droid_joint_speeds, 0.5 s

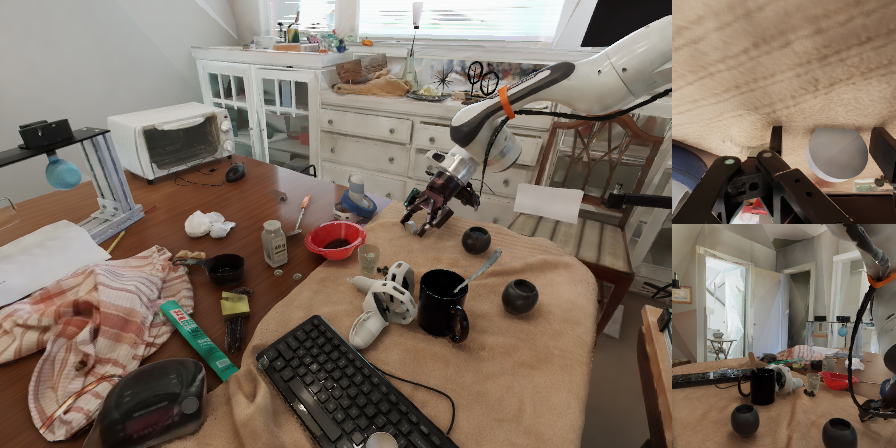R joints -65 58 37 -92 14 136 -112, 633 -251 10, 35 58 -74, -87 50 -1, 66. Camera 382 544 503, 45 -73 -51, -85 -52 0

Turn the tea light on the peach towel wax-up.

[0.62, -0.30, -0.49, -0.08, -0.43, 0.10, 0.65, 0.25]
